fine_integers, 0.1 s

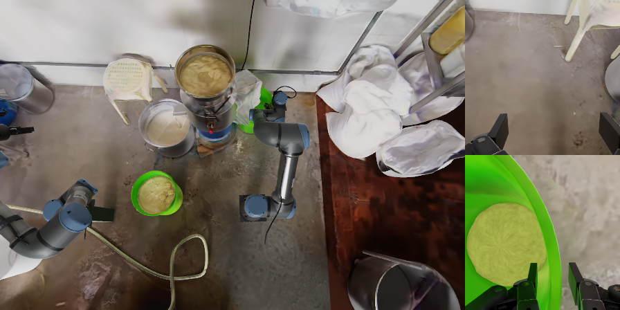R 690 -704 205, 23 1 -97, -36 -93 -10, 33. L 374 595 696, 47 2 -88, 3 -100 0, 88. Camera -100 -391 1772, 28 -1 -96, -3 -100 1
68956,-70423,20484,-30121,5768,-3451,3260,37389,59544,69637,-30363,-371,-7667,8759

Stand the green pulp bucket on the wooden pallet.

69075,-70429,20088,-30143,5777,-3463,3204,37389,59545,69638,-30362,-371,-7667,8760
